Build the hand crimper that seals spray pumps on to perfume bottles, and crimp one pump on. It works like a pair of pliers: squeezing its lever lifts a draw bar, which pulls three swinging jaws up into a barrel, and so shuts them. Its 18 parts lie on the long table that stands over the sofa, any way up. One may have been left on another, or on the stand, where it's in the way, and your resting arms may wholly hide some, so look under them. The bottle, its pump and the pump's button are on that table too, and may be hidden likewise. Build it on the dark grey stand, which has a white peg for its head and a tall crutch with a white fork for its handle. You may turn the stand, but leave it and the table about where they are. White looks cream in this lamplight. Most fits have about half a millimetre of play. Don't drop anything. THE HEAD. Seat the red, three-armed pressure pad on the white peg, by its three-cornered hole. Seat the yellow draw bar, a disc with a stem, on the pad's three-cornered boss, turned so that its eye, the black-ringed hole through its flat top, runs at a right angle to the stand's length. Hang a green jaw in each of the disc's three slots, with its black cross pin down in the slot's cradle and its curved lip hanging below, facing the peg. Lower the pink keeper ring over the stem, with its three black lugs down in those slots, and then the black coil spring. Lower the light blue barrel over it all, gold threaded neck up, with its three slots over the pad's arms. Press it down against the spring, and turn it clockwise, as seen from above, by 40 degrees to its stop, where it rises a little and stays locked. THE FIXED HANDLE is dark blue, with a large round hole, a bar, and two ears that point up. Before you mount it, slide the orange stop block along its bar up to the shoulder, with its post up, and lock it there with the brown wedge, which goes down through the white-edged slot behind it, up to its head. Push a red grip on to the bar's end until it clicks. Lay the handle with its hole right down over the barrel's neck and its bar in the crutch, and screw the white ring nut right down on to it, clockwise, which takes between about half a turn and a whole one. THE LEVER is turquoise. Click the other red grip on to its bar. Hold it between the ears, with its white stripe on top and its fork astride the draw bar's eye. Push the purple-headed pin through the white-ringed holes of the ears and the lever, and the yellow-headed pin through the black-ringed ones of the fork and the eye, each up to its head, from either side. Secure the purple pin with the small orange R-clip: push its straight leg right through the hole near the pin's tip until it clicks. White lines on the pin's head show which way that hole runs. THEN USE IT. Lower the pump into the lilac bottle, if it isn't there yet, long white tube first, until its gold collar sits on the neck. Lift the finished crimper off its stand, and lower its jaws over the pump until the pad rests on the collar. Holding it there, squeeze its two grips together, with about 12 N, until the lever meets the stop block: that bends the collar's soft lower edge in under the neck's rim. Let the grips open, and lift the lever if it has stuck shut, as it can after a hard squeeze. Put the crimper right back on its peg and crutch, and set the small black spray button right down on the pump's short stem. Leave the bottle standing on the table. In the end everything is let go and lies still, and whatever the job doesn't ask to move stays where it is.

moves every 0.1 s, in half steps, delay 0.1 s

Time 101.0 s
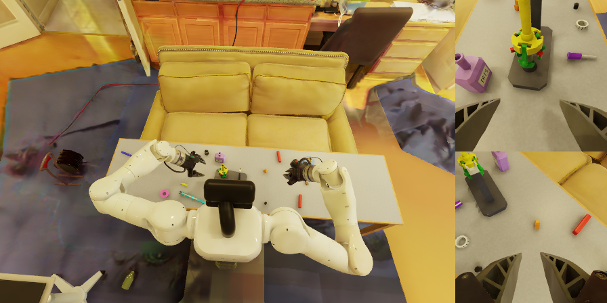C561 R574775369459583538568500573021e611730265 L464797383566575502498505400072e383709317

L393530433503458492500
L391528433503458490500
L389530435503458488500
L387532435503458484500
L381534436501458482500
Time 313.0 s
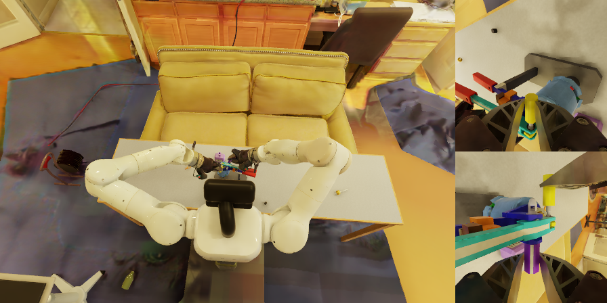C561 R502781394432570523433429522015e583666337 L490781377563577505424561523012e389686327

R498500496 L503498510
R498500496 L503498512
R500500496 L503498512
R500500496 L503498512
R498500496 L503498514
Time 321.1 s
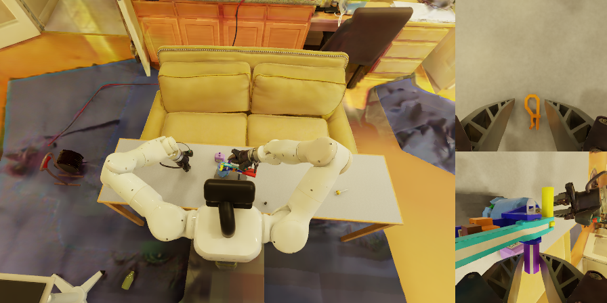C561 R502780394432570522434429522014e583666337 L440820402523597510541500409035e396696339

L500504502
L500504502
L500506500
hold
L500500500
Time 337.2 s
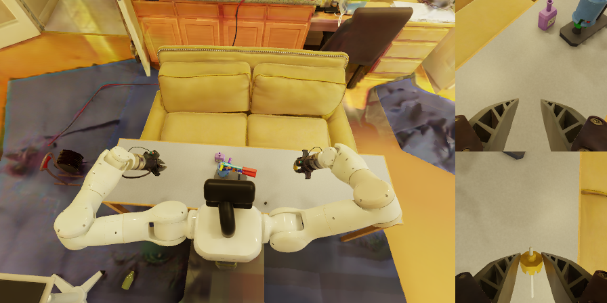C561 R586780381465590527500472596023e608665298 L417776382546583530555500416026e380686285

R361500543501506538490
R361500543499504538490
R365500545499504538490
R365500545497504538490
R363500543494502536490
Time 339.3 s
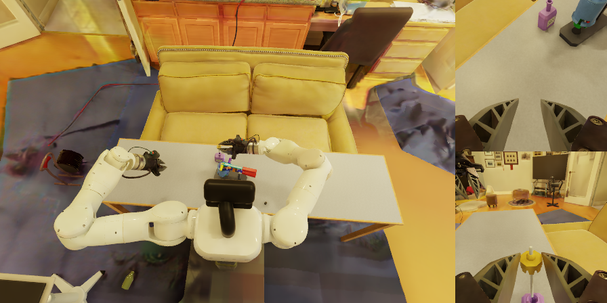C561 R487779413405526518519501598023e585705347 L417776382547583530555499416026e380686285

R511524511502482506490
R509536513502498506490
R504530500
R498522500
R496520502
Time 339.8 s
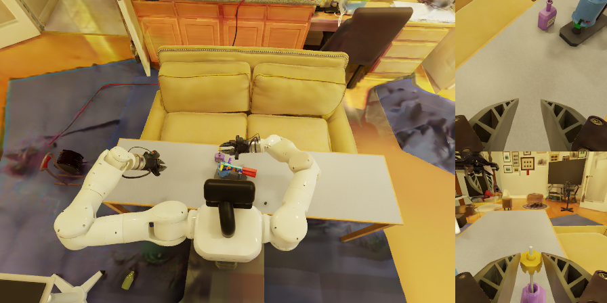C561 R488785414403522508508501600023e578717349 L417776382547583530555499416026e380686285

R498526498
R500518500
R498514500
R496512500500500498490
R496514500500500496490
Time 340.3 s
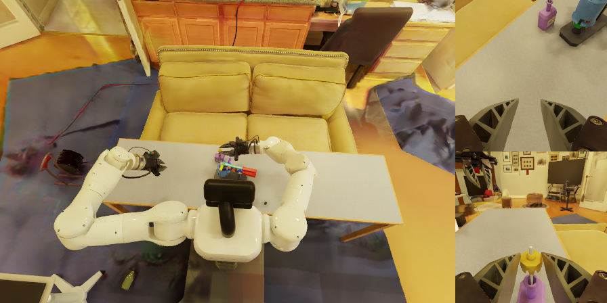C561 R488789413403523508508501600023e576720349 L417776382547583530555499416026e380686285

R498514500
R498514500500500496490
R498510500
hold
hold
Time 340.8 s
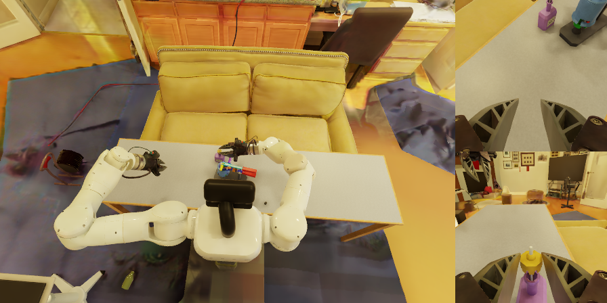C561 R487792413403525507508501600023e575720350 L417776382547583530555499416026e380686285

hold
R500506500498500498490
R500512500498500496490
R498508500
R500510500
R500514500
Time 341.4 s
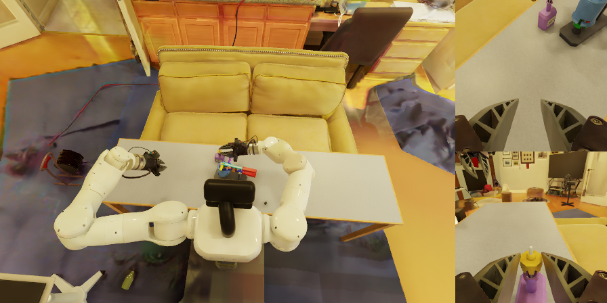C561 R487794414404527508508501600023e574721350 L417776382547583530555499416026e380686285

R500510498
R498508498
R498510500
R500508498
R500508500
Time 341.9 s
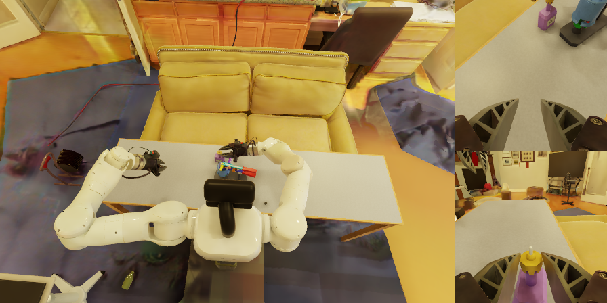C561 R487797414404527507508502600023e572723350 L417776382547583530555499416026e380686285

R500510500
R500508498
R500508500
R500510500
R500508498
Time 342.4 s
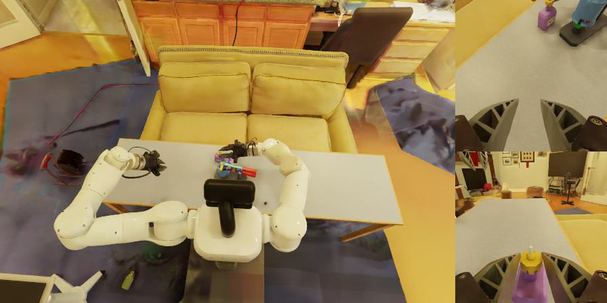C561 R487799414404527507508501600023e571725350 L417776382547583530555499416026e380686285

hold
R500500500
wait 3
R500500500500500500515
R500500500500500500515
R500500500500500500512
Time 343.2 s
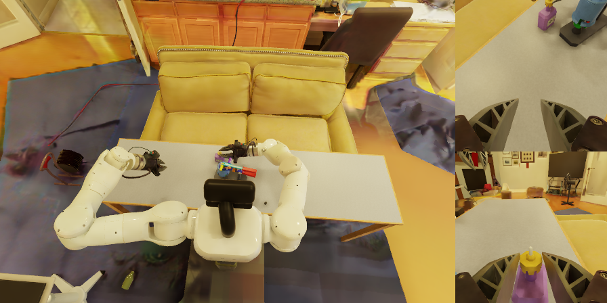C561 R487799414404527507508501600035e571726350 L417776382547583530555499416027e380686285

hold
hold
hold
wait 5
R530490498 L534508498507498491540
R562482494 L568514497513496483540
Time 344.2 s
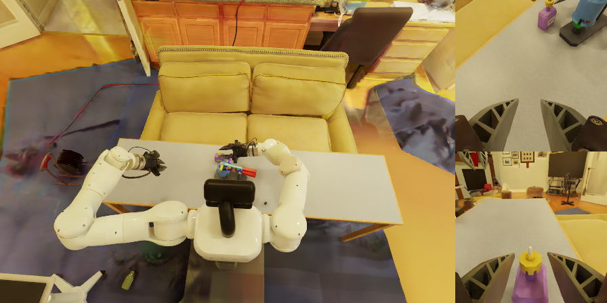C561 R489798413404527507508502600036e573723349 L419777383548581533556501417041e380686285

R556440498 L602522491516496477539
R528406498 L620522492520496473520
R508372499498500502500 L629526485520498471508
R508366493496502502500 L627526488520498471500
R531404478476516508540 L627528486518498471500
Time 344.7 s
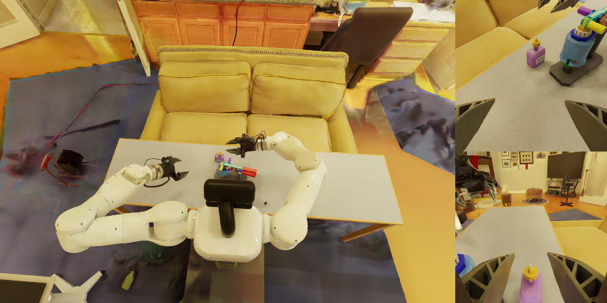C561 R498774413404527508510503599036e588709344 L448782383564560549559503420080e380690287

R556450464455530513540 L625528486518498469500
R569488453445534516532 L625528486516500469500
R567494455447532520514 L621530486516500471500
R567500455447532524505 L602524491514498475500
R569500457445532524500 L584524490511498477500
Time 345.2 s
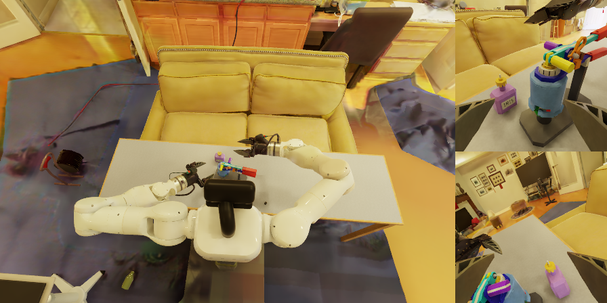C561 R515768404406520526533550580083e605700329 L480787380575531558561501420080e379705300

R569498457446530528500 L542516497505500490500
R569496459450530531500 L508512497
R569498457450526533500 L494502504
R567500457450524535500 L496500502
R569510459451524539500 L496500502
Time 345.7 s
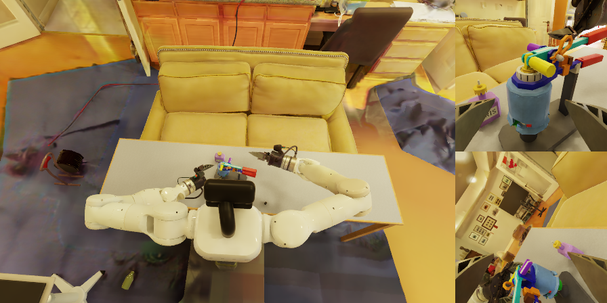C561 R532767395410511542530586542083e615702313 L486789380577526558561499420080e380713306

R569520457451524541500
R570534461454520539500
R566540466458518537500
R539530479477510520500
R511512491494502504500
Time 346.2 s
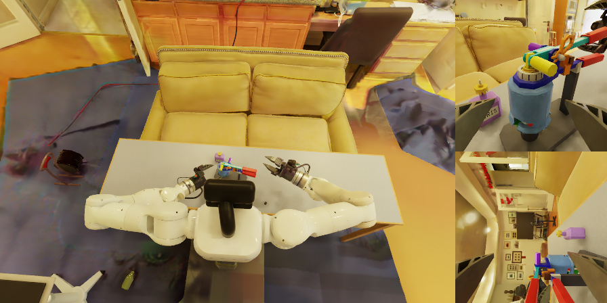C561 R549774386417500556500600500083e617707304 L486789380577526558561500420080e380713306

hold
hold
hold
L517504515
L530510524502498498500
L523506518
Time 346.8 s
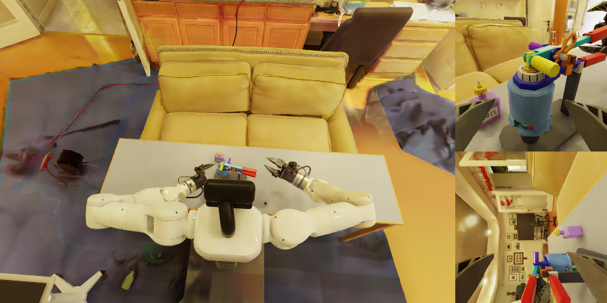C561 R549774386417500555500600500083e617707304 L488790382577526559561500421080e381714307

L515508513
L517508517
L519506517
L511504509
L509504507
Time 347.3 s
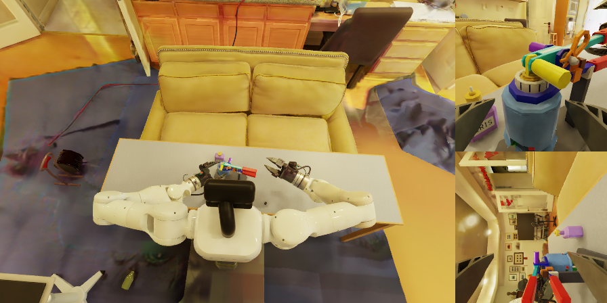C561 R549774386417500555500600500083e617707304 L492791386577525559561500421080e383720311

L511504507
L513504509
L511504509
L511504509
L509504507
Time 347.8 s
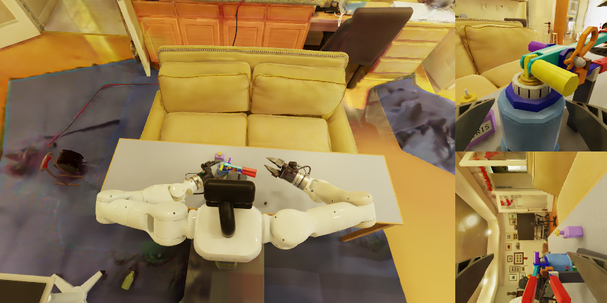C561 R549774386417500555500600500083e617707304 L495792388577525559561500421080e384722313

L504502504
hold
L500502500498500500460
L500502500498500500460
L502500500500500500460
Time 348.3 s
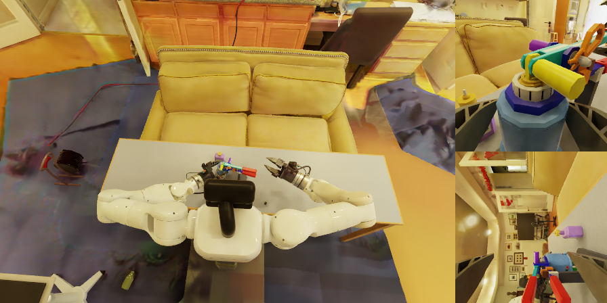C561 R549774386417500555500600500083e617707304 L496793388577525559561499421064e385722314

L500500500500500500460
L500500500500500500460
L500500500500500500460
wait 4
L500488500
L500476500
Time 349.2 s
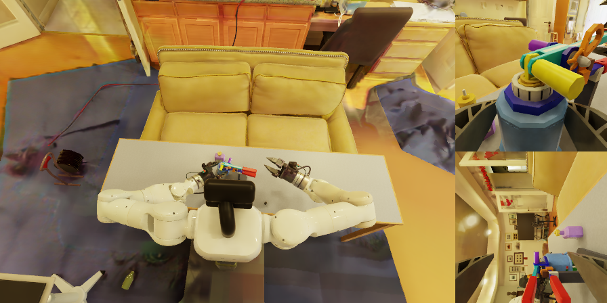C561 R549774386417500555500600500083e617707304 L496793388577526559561500421062e384722313

L502468500
L506458504
L510436505504502496490
L515414507506502494490
L521396509509502491490
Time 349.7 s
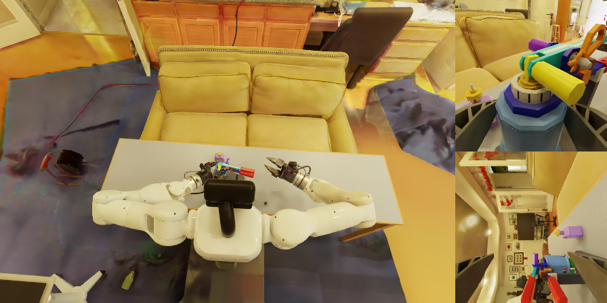C561 R549774386417500555500600500083e617707304 L492791387574532559562499422062e383718311

L524392506509504491490
L526414504509504489490
L528436504509504489490
L524452502509504489490
L524452504509504491490
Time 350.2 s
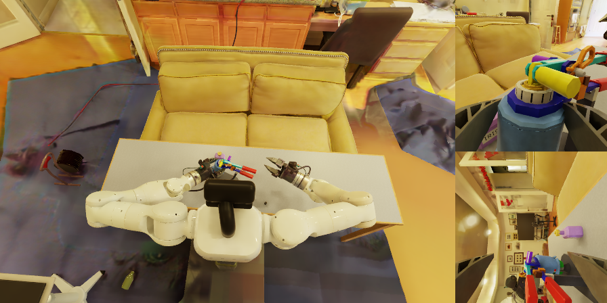C561 R549774386417500555500600500083e617707304 L492782387574532559562499422063e381713308

L522454505507502491490
L522454505507502491490
L518462505507504491490
L514468505506502494490
L510476505504502496490
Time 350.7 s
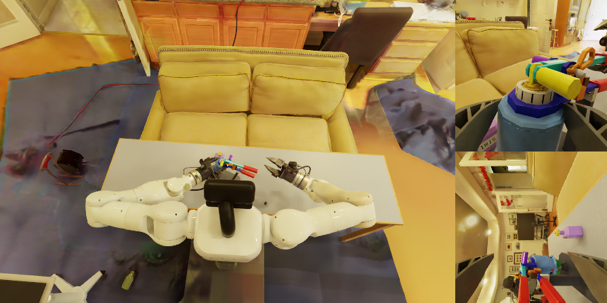C561 R549774386417500555500600500083e617707304 L494778388576529559562499421063e381713308

L504488502
L502496498
hold
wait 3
L506504502
L514508503
